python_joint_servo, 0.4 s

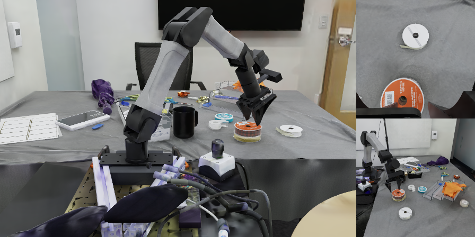R joints -53 121 89 -30 5 12, 281 -379 79, 21 -43 -88, -91 -41 -2, 60. Camera -841 -113 465, 95 0 -32, 0 -100 0
arm.servo_j([-0.918, 2.110, 1.546, -0.515, 0.096, 0.216])
arm.gripper.move(0.060)

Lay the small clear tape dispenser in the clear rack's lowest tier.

arm.servo_j([-0.557, 2.237, 1.780, -0.861, 0.509, 0.988])
arm.gripper.move(0.067)
